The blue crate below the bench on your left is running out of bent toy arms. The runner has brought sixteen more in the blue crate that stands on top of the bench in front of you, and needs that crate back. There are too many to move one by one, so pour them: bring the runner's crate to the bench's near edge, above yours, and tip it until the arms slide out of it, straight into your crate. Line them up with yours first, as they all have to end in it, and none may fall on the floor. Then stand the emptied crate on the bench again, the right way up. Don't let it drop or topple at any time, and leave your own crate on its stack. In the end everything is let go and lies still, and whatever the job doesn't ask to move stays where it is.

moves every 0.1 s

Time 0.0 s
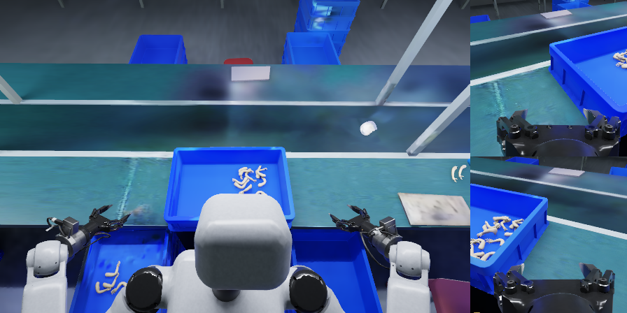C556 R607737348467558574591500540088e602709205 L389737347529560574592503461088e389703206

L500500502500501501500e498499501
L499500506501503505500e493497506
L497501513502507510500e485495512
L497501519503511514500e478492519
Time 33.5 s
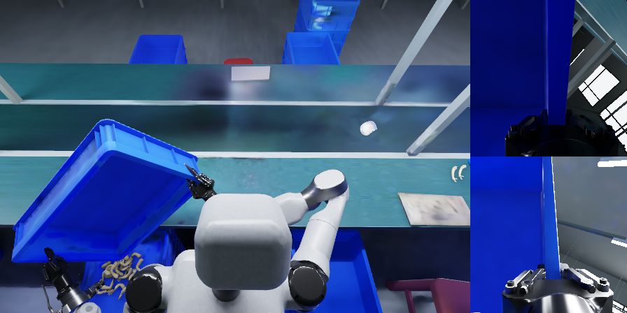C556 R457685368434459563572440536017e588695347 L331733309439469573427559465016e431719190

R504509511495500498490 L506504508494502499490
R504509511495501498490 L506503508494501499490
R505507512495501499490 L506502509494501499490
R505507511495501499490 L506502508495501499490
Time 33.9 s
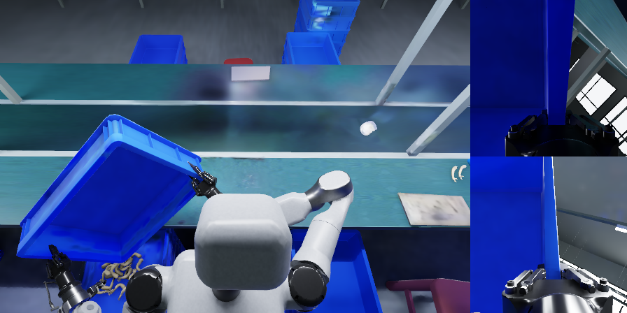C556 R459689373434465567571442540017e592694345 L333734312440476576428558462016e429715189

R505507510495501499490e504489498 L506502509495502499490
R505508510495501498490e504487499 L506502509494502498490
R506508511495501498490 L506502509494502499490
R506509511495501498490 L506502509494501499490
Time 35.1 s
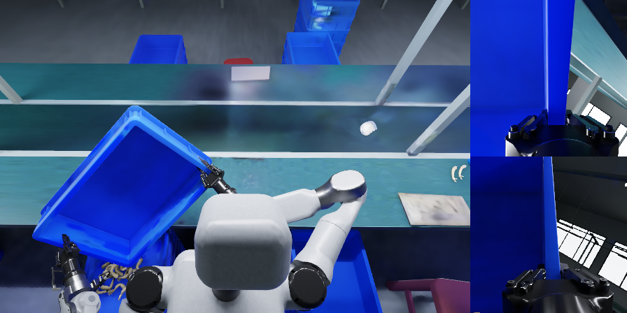C556 R466700386436487576570448549017e598686341 L339738322444500583429552453016e420701188

R507508509495502498490 L506501511494502499490
R508508509494502498490 L506502512494502499490
R508507509494502498490 L506502512495502499490
R507507509495502499490 L505501512495502499490
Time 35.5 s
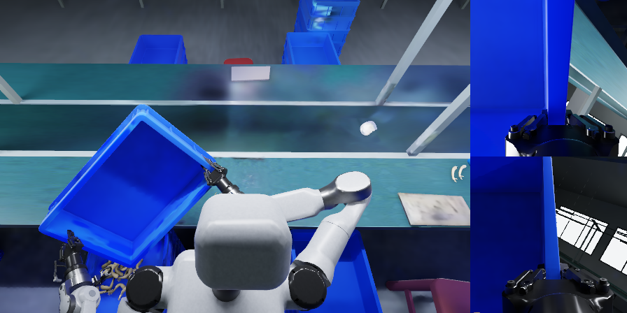C556 R469703390439495579570450551017e601685339 L341740327447508584429550450016e415697189

R507508508495501499490 L505500511495502499490e487487504
R508508509494502498490 L505501512494502499490e486487504
R508508508494502498490 L506502512494502499490
R508507508495502498490 L506500513495502499490
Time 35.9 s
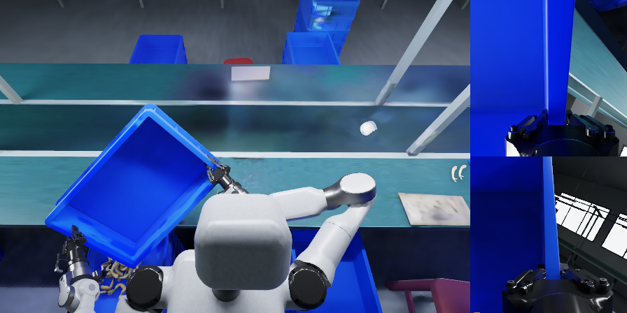C556 R473707394441504581570453553017e603684337 L344741331450516585429548448016e409693191

R508508508495502498490 L505501513494503499490
R508508507495502499490 L505500512495502499490
R509507507495502499490 L506500512495502499490
R509507506495502499490 L506501513495503499490
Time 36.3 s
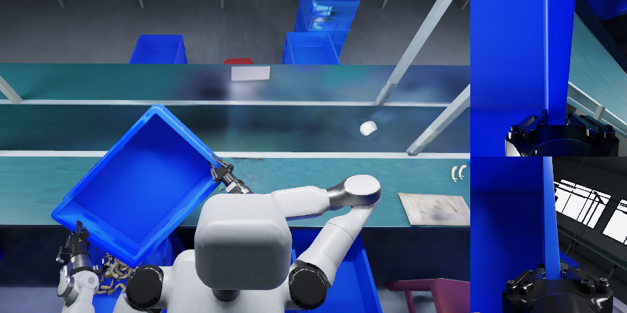C556 R477711397444511582571456554017e605683335 L346742336453524585428545447016e404690194

R509507506495502499490 L505501513495503500490
R509507506495502499490 L505501513495502500490
R509506506495502499490 L506500514495502499490
R509506506495502499490 L505500513495503499490
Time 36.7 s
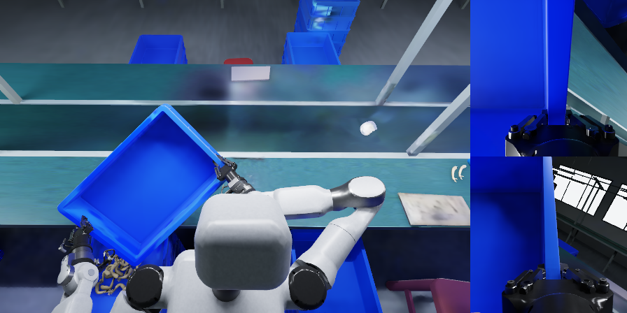C556 R481714399448518583573459555017e607682333 L349744341457532585427542447016e398689197

R508506505496502499490 L504500512496502500490
R508507504496502499490 L505501512496502500490
R509507504495502499490 L506501513496503500490
R509507503495502499490 L505499513496503500490
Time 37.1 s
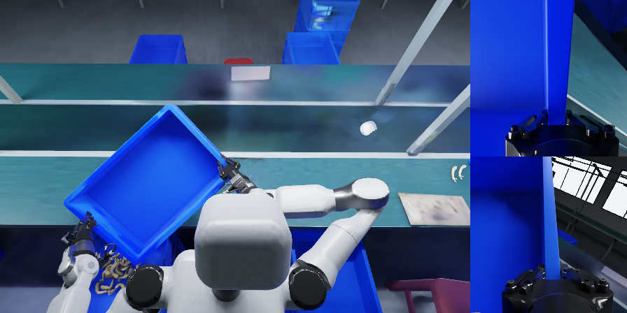C556 R485717401451524584574461555017e609682332 L351745346461538584425540447016e392688201

R510507504495502499490 L505499514495503500490
R510508504495503499490 L505499514495503500490
R510507504496503500490 L505499514496503500490
R509507503496502500490 L505499513496503500490
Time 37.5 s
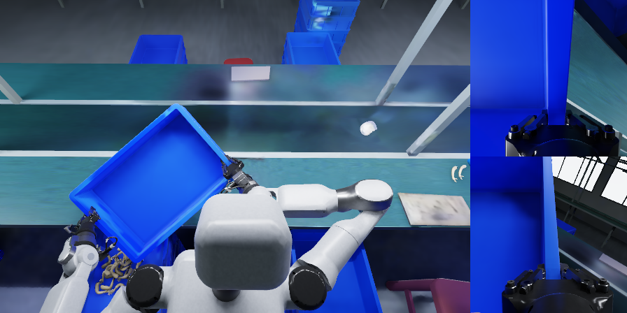C556 R490720403455530584576464554017e611681330 L354745351464544583423537447016e386687206

R510507503495502499490 L506500513496503500490
R510507502495502500490 L506500513496503500490e487505512
R511507502495503500490 L506498514496503500490e487505513
R511507502495503500490 L506498514496503500490
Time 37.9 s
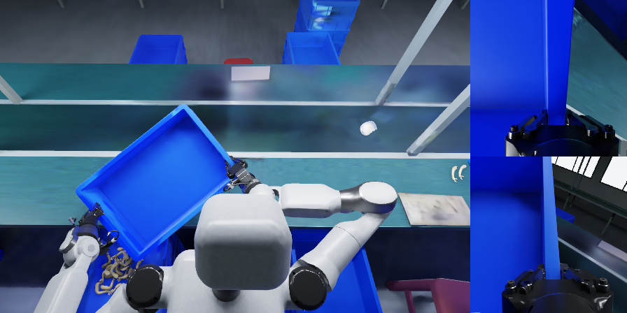C556 R495723403458537583578468553017e613681328 L357747356468550581421534448016e381688211

R511506502496503500490 L506497514496503501490
R511507502496503500490 L506498514496503501490
R510507502496502500490 L506498513496503500490
R510507501495502500490 L506499513496503500490
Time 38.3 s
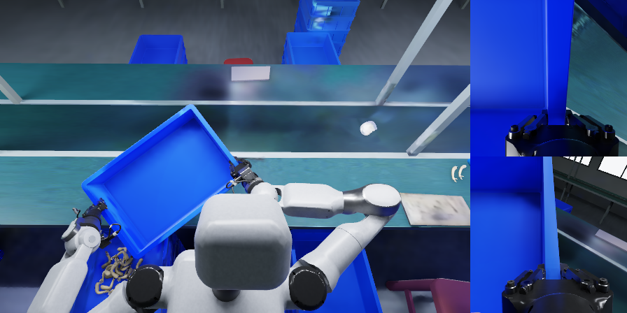C556 R500726404462542582580471552017e614681326 L360747361472555578419530450016e376688218

R511506500495503500490 L507499513496503500490
R511507500496503500490 L507499513496503501490
R511507500496503500490 L506498514496503501490
R511508499495502500490e503492495 L506499513496503501490
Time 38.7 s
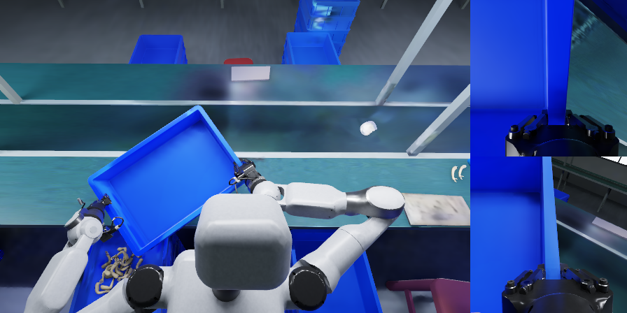C556 R505729404466548581583474550017e616680324 L363748366475560576417527451016e371687225

R510507499495502500490e503491495 L506499513496503501490
R510508499495503500490 L505499513496503501490
R509509498495503500490 L505499513496503501490
R510508497496503501490 L506499513496503501490
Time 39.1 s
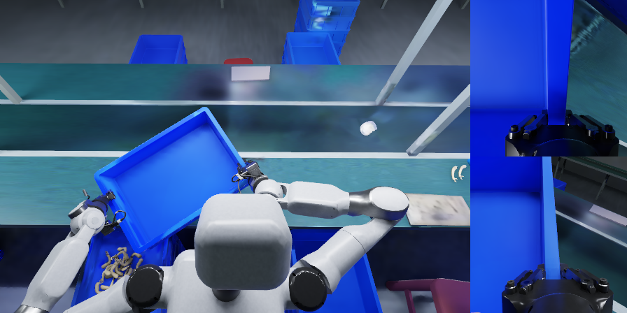C556 R509732404470553579585477548017e617678322 L367748371478565573415524453016e367687232

R510508497496502501490 L506498513496503501490
R509508497495502501490 L506500512496503500490
R509509497495503501490e502493496 L505501512496503500490
R509507497496503500490e501492497 L506499513496503501490
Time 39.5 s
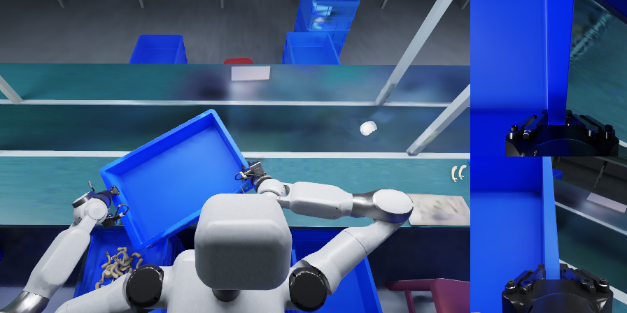C556 R514736402473558577587481545017e619677320 L370749376482569570413521456016e363687240

R509507498496503500490 L506499513496503501490
R509507497496502501490 L506499512496503501490
R508508496496502501490 L506500512497503501490
R508508495496503501490 L506500513497503501490
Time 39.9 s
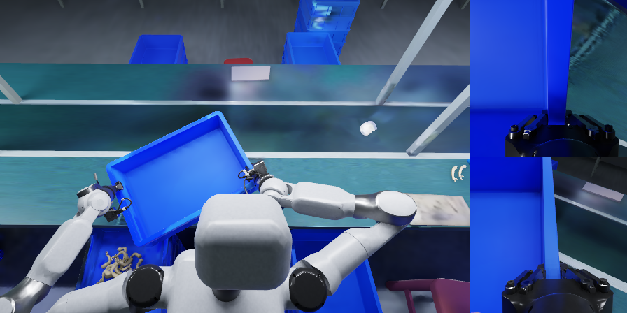C556 R519739401476562575589483542017e620677318 L373750380484573567411518459016e361687248

R508509495496503501490 L506501512496503501490
R509509495496503501490 L506500513496503501490
R508509495496503501490e502494496 L506501512496503501490
R508508495496503501490e501493496 L505501512496503501490
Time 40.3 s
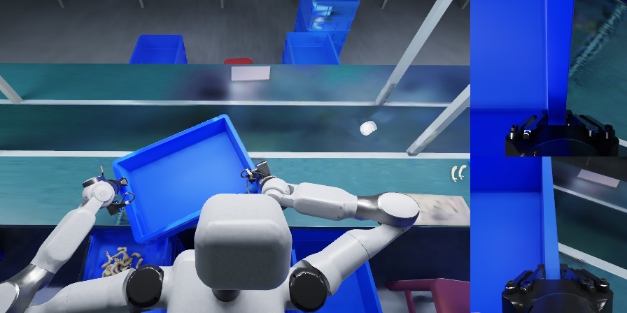C556 R523742400479566572591486538017e621676316 L376751385487577563409515462016e359687257

R507506495497502501490 L505500512497503501490
R507507495497502501490 L506500512497503501490
R507508493496503501490 L506501511497503501490
R507508493496503501490 L506501512497503501490
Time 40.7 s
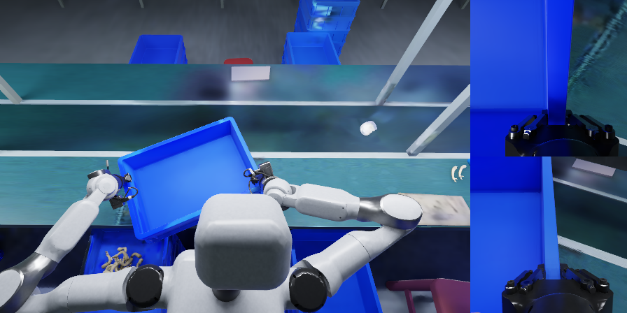C556 R527745398482569570593489535017e622676314 L380753390489579560407513466016e358687264

R507508494497503501490 L506501513497503501490
R506508493497503501490 L506501513497503501490
R506509493497503501490 L505501511497503501490
R505509493497502502490 L505501511497503501490
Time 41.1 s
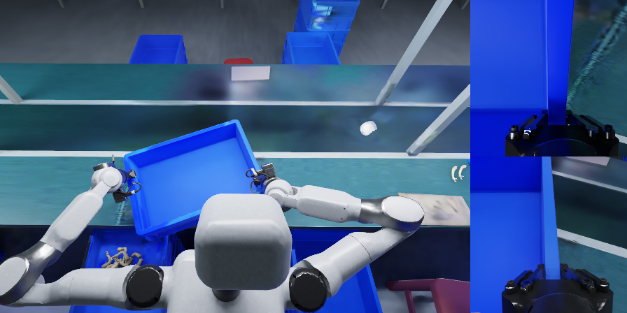C556 R530748396485571568595490531017e623676313 L383754394491582557405511470016e358686272

R506509493497503502490 L506502511497503501490
R506509492497503501490e501498497 L506502511498503501490
R505509492497503501490 L506502511498503501490
R506509492497503501490 L506503511497503501490
